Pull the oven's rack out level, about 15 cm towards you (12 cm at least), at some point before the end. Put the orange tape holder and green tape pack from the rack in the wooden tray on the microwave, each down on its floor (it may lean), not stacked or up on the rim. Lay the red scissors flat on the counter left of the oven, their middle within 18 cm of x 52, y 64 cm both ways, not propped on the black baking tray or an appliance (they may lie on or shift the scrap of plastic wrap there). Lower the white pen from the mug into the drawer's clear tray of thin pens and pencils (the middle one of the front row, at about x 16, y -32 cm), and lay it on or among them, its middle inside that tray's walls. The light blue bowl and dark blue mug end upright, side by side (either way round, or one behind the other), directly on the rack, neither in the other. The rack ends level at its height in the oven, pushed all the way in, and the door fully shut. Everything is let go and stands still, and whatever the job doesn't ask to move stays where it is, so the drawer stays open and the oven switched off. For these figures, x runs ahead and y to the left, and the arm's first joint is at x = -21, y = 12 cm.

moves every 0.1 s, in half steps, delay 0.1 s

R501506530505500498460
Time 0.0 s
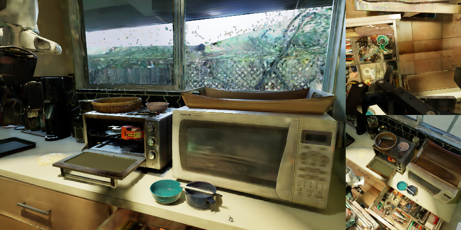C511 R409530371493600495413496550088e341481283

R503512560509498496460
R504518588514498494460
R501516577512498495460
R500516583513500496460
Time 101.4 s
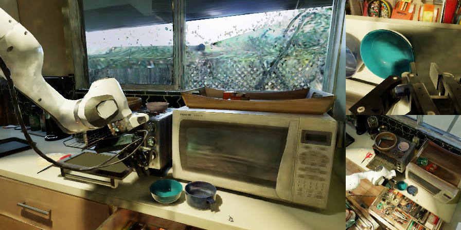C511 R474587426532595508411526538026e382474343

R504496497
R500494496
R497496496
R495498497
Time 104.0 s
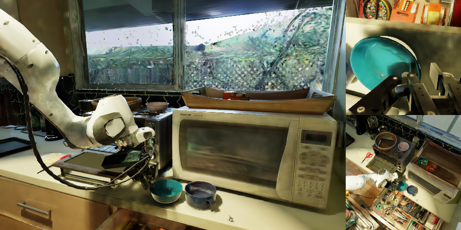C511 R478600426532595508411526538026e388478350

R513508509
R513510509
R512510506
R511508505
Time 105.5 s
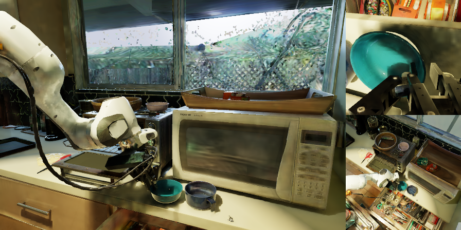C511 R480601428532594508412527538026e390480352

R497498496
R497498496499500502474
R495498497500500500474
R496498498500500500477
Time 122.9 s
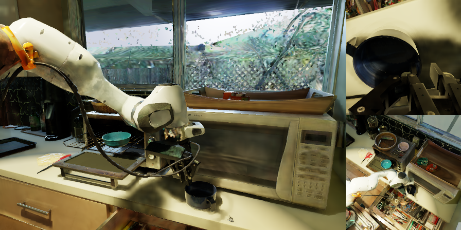C511 R511594423516598511425505565027e405490356

R507524504
R507526504
R507528504
R507528504
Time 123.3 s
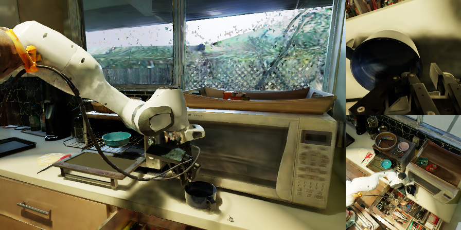C511 R511596424516598511425505566027e406491356

R507522504
R505516503
R505510503
R505508503
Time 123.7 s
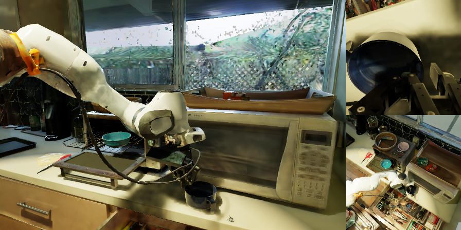C511 R511598424516598511425505566027e407492357

R505506503
R505506503
R505506503
R504506502
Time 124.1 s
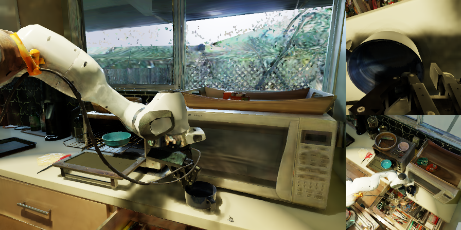C511 R511599424517598511424505565027e407492357

R502504501
hold
hold
hold
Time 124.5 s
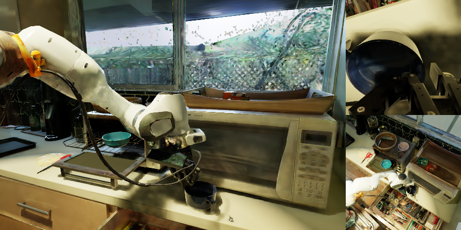C511 R512600424517598511424506565027e407493357

hold
R501498503499502502474
R501498503499502502474
R499500502499502502477
R498502499499502502487
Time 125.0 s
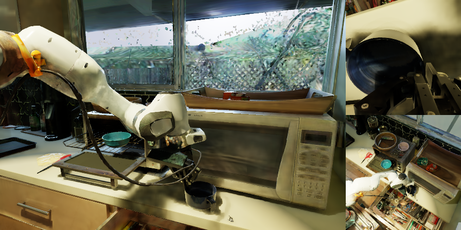C511 R512599424517598511424506565009e407493357

R496502498
R496502498
R496502498
R496502498
R496502498
R496502498
R496502498
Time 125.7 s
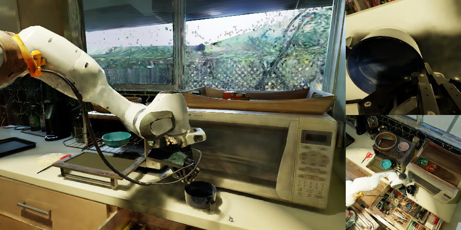C511 R512599424517598511424506565004e407493357

R496478498
R496454498
R499428497
R501408498
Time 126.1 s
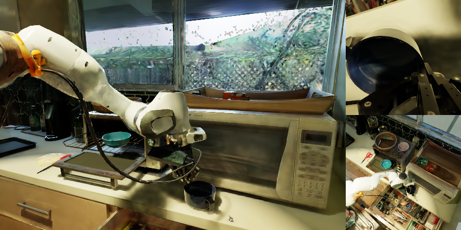C511 R512598425515598511425505566004e407493357

R500420496
R498442490
R497466487
R499480488
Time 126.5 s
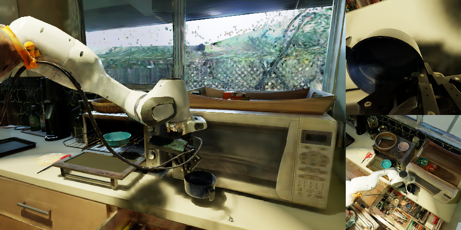C511 R512589426515598512425504566004e406491356

R499486488
R499484488
R499484488
R498486490
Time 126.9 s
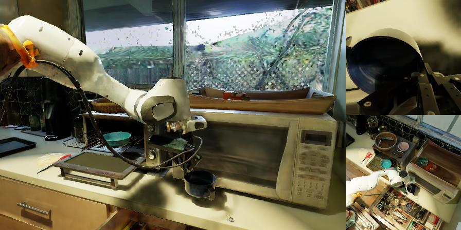C511 R512588425515598512425504566004e405490356

R496492491
R494498495
R493502496
R496502498
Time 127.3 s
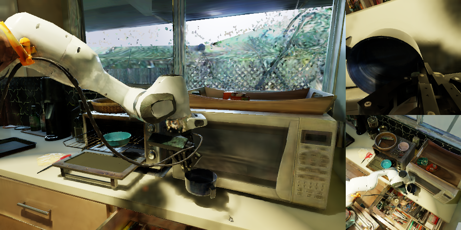C511 R512586424516598511425505566004e405489355

hold
hold
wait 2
R491456504501494498496
R480412508501490498496
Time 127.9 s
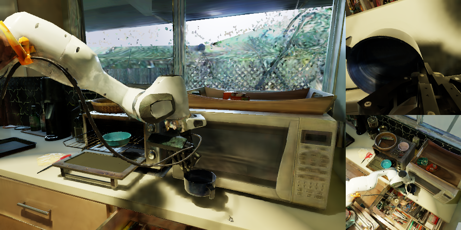C511 R512586424516598511424505565004e404489354

R469372509500486500496
R461348507499484502496
R454342510499482502496
R451348513499480502496
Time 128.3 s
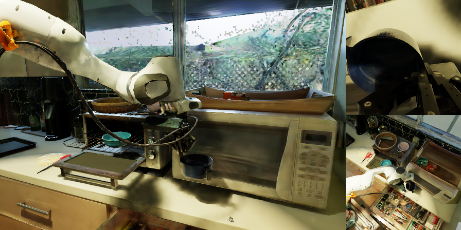C511 R507569425517598512422506562004e399484351

R431374525499478502496
R414396537499478502496
R407436546499480502496
R406466548499482502496
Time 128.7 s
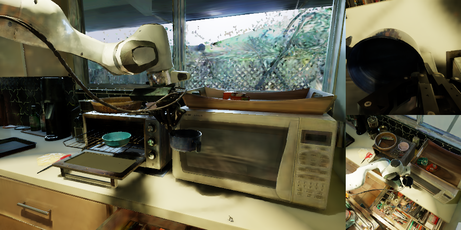C511 R497549428516598513418506556004e391478346

R406488544499486502496
R433502526499492502496
R434504524499494502496
R430502527500494500496
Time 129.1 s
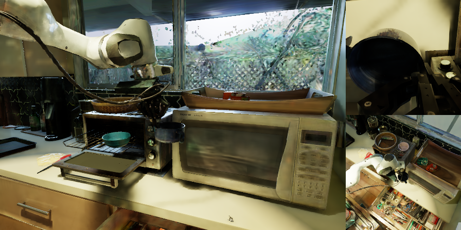C511 R484546435514598514414506551004e386476344

R419502535500494500496
R436500532
R433500533501494498496
R433500535503494499496
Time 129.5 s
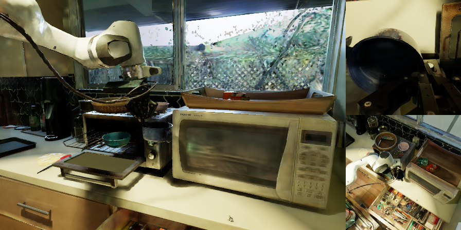C511 R473546439513598513413505549004e382474342

R423500541503494499496
R440500534504496497496
R439500536504494497496
R435500539504494497496
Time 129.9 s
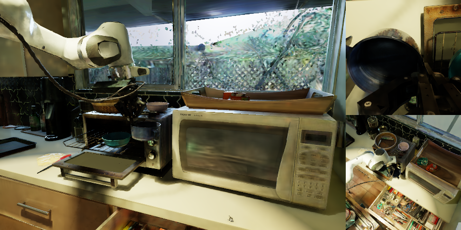C511 R463546443512598513412505547004e379473341

R425500545504494497496
R442500538504496497496
R440500539505494496496
R437500540505494496496
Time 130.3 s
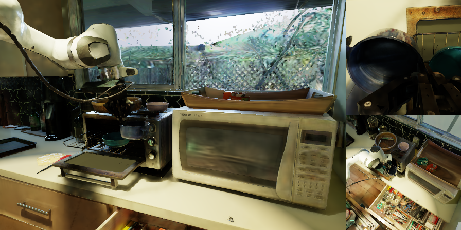C511 R452546448512598513411505545004e376472340

R425500545504494497496
R442498538504496497496
R439498541504496497496
R436498541504494497496
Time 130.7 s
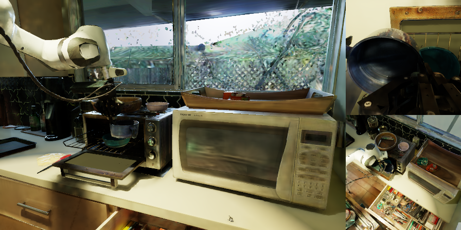C511 R441547452512598513410506542004e374472339

R427500546505494498496
R442500538505494498496
R441498540505494498496
R436498541504494497496
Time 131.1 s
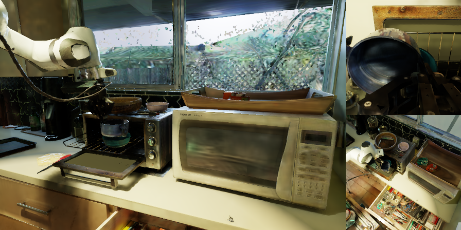C511 R431547457512598513409505540004e372471339

R426498548504494497496
R441500541504496497496
R438500542503496499496
R435500543504494500496
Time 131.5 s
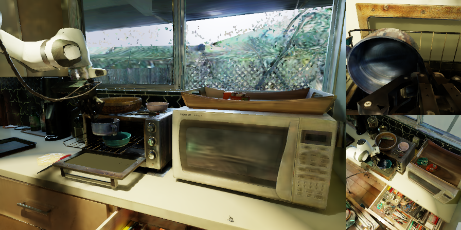C511 R421547461512598514408506538004e370471340

R425500549504494500496
R442500542
R444502552503494499496
R444504561503494499496
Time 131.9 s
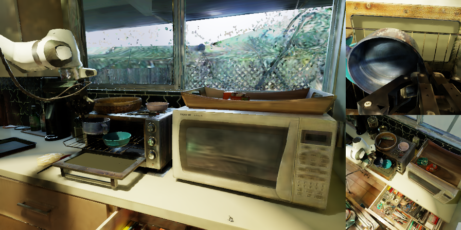C511 R410547465512598515407506536004e369471340

R437506575502494501496
R453506570
R458514582502494501496
R463522589502494501496
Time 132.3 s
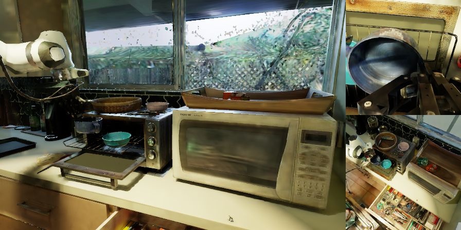C511 R401547471512598515406507533004e368472343

R466526593502494501496
R475540584503494504496
R487548570
R499550555
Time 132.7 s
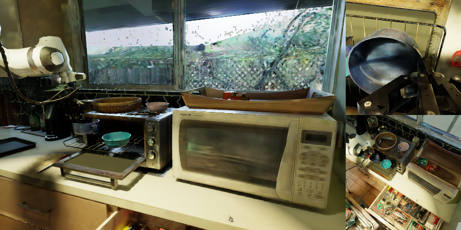C511 R395552478512598515405507531004e369474349

R502536544
R502530539
R502524535
R501524532
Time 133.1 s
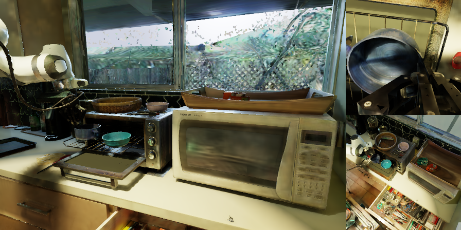C511 R395557480511598515405506530004e371476353

R501524530
R501526530
R502526528
R500528527
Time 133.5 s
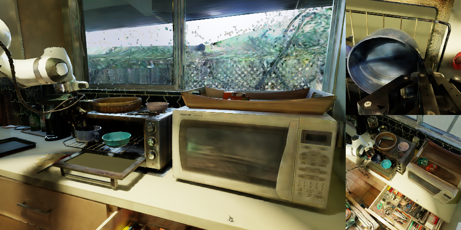C511 R396560482511598515405506530004e371476354

R501522525
R502516523
R500510522
R500508522
